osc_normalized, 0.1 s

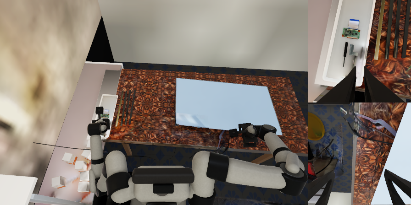R 286 -489 162, 0 0 -100, 100 1 0, 89. L 408 351 113, 54 4 -84, 9 -100 2, 14. Camera -94 23 1205, 52 1 -86, 1 -100 -1

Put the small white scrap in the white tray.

done
